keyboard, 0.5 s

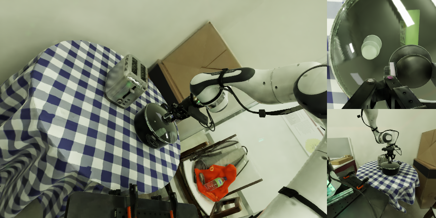R 517 448 681, 0 100 -3, -98 -1 -19, 48. Camera 612, 49 46 74, 68 -73 0

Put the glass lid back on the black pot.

> a1 x41
